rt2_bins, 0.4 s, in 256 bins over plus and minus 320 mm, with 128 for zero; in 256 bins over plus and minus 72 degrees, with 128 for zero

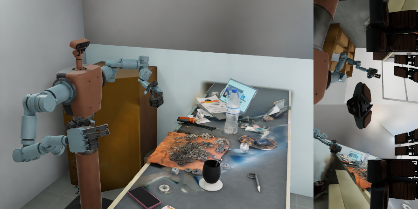R 423 -479 254, 20 98 0, -97 20 15, 70, tips -74 -65 114, -91 -146 119, -68 -159 116, -14 -81 61, 5 -92 52. L 412 152 196, -54 -83 -14, 75 -40 -52, 69, tips -75 69 111, -87 149 116, -63 161 113, -12 83 62, 8 92 54. Base. Head 0 21. Camera 1164 -1616 850, -34 87 -34, 93 37 0

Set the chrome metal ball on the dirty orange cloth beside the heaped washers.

0 128 128 128 128 128 128 129 128 128 128 128 128 128 128 128 128 128 128 128 128 128 128 128 128 128 128 128 128 132 128 128 128 128 128 128 128 128 128 128 128 128 128 128 128 136 129 128 128 128
